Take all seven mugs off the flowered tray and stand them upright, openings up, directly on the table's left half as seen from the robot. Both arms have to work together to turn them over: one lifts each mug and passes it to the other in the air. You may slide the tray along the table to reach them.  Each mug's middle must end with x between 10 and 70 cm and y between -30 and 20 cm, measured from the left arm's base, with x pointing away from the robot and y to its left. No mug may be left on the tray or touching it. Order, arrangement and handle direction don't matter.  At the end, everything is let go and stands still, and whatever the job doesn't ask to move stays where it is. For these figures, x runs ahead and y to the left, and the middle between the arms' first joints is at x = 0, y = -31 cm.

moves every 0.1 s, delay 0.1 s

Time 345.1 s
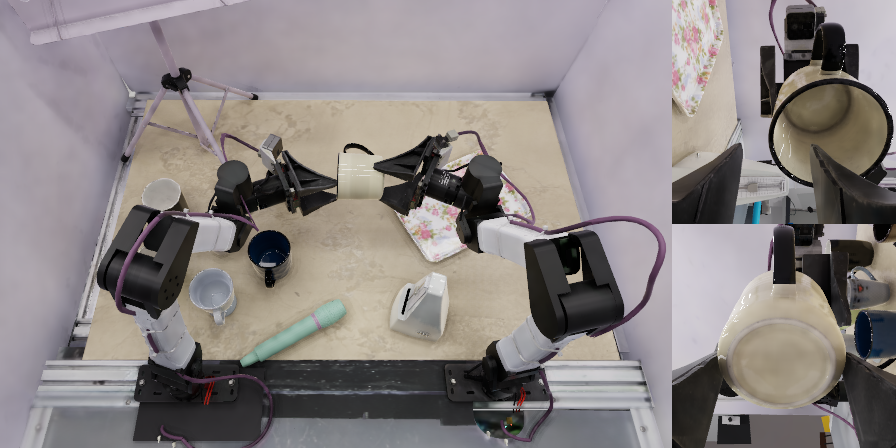C562 R520690376409501542500600498083 L503699376592503539503400501046

L523506510499497500500
L517510510498497500500
L512510510498497500500
L507507510498498500460
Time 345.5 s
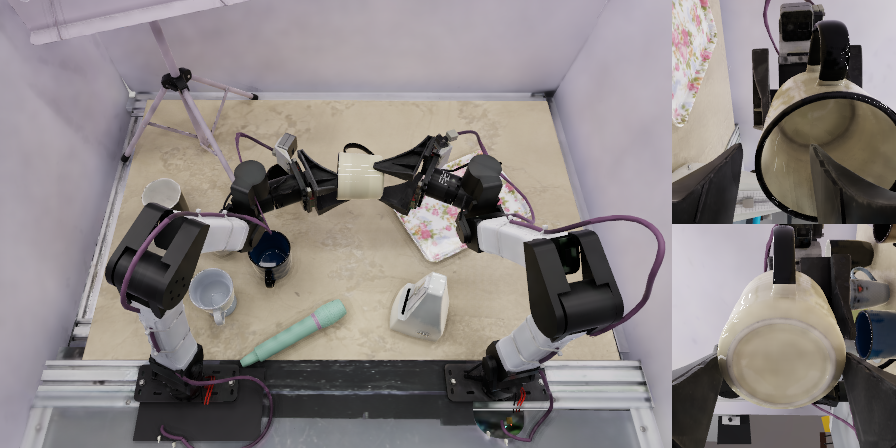C562 R520690376409501542500600498083 L509699377592503540503400501046

L504505509499498500460
L502504508499499500466
R500502499 L502503507500499500490
L502502506501500500491
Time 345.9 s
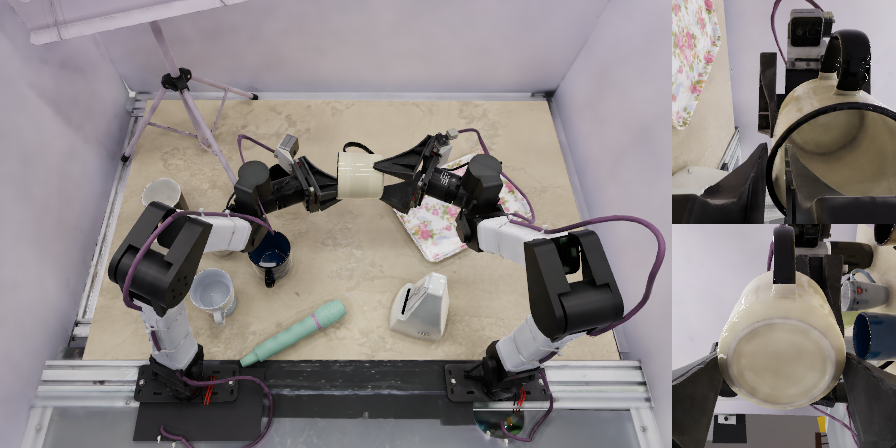C562 R520690377409501542501600500083 L510700378591505541503400504009

L502502506502500500492
R500502499497500501514 L502501505
R500501498497500501500 L501501504
R499501497497499501500 L500501502
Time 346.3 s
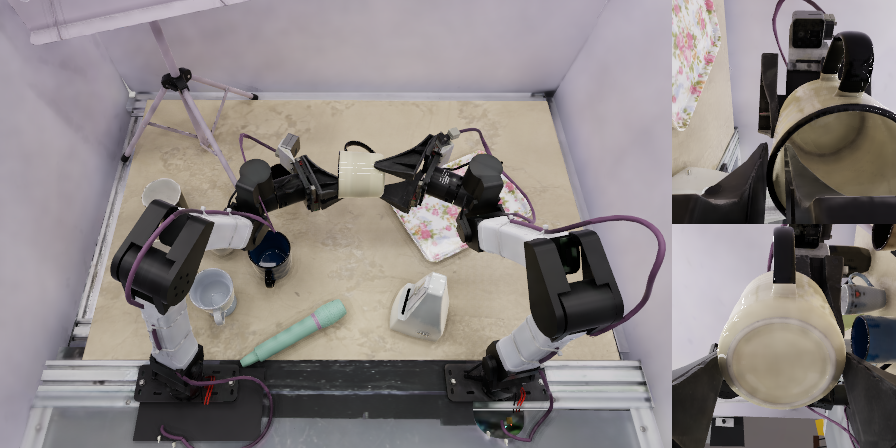C562 R521690378410501544501600500086 L510701379591505541503400504007

R498501496 L500499501501500499494
R498501496 L500499501501500499494
R498501496 L500499501500500499494
R503504496 L493498500
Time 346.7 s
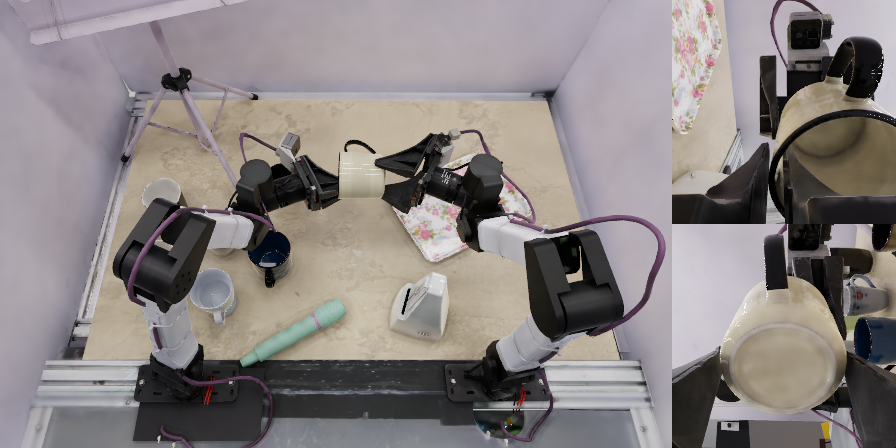C562 R521690378410501545500600498086 L510701379591503541503400502007

R507506496 L487496500
R513509495500498497500 L475494499499500505494
R519511496501499495500 L462492499499499509494
R520511496501500491500 L459494500499498517494
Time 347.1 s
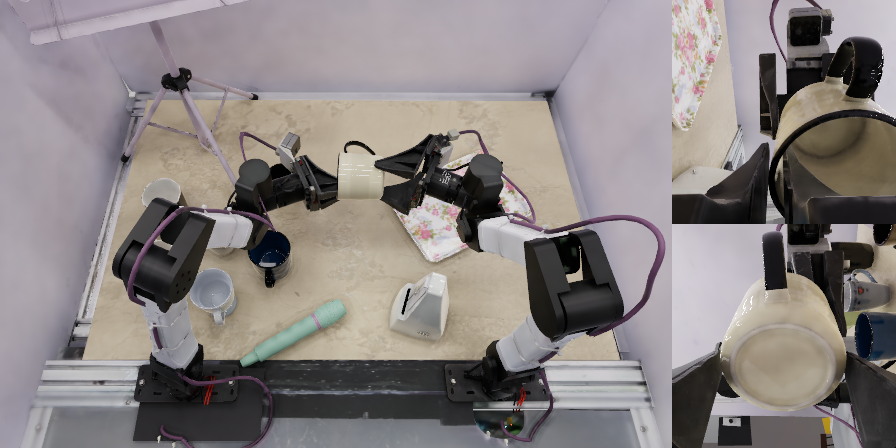C562 R522690377409501542500600497087 L507701379591507540506400502007

R519510497502502488500 L465496497500498522494
R515509494502502485500 L480500489501502525494
R514509494502502484500 L489502488501504526494
R516510496502502483500 L490505490502503527494
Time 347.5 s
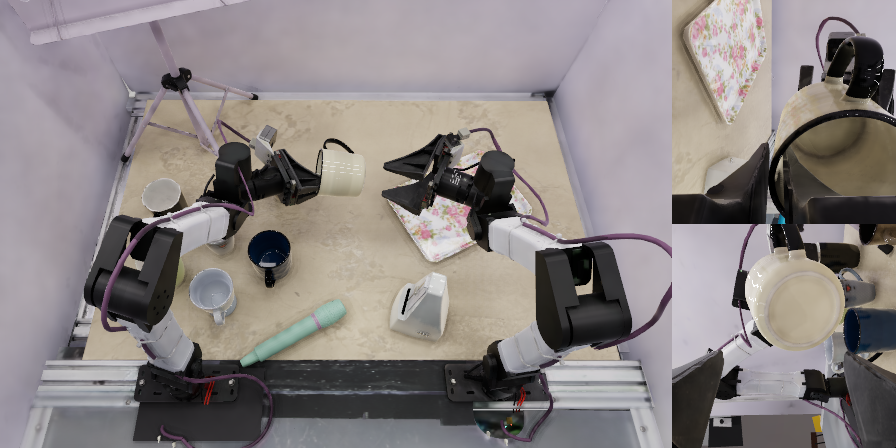C562 R526689375410507543508600500087 L497703381586528544529404503007

R518512497501503482500 L490508490501502527494
R519514497500503482500 L490508488501502527494
R519515496500503482500 L490505488502502527494
R519515496500503482500 L489502489503502526494
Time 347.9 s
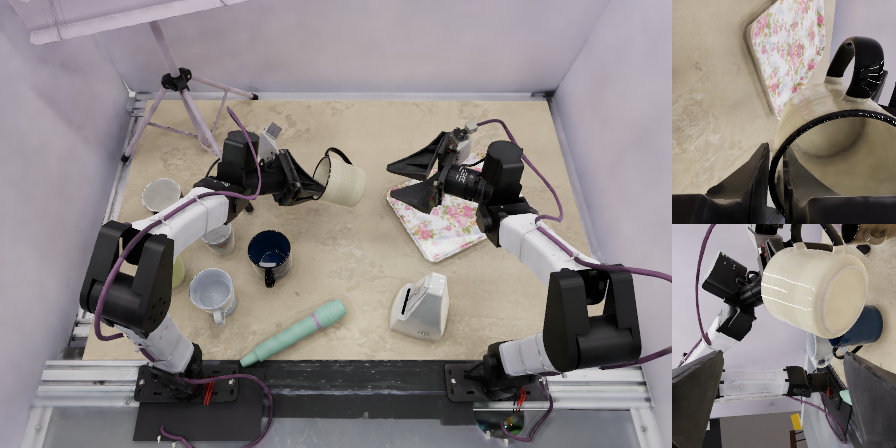C562 R529688374412517544520598503087 L495711381574552542556417504007

R520516496500504481500 L489499490503502526494
R521515496500504481500 L489499491503501526494
R521514495500504481500 L489499492503501526494
R522513494500504481500 L488503493502500526494
